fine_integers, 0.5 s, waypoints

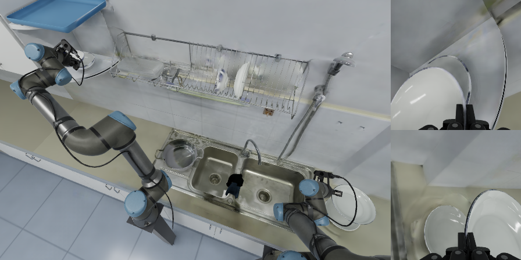R 433 -569 317, 42 -65 -63, -25 -75 61, 5. L 531 970 735, 70 24 -67, -25 -80 -55, 6. Camera -154 -45 1400, 54 24 -80, 35 -93 -4
43291,-56915,31679,23387,-1042,6381,457,53149,97020,73533,-24459,6247,-9342,573

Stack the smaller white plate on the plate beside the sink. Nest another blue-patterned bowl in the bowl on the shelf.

44157,-63454,17610,23150,-980,6138,0,54432,98112,73285,-24452,6229,-9353,0
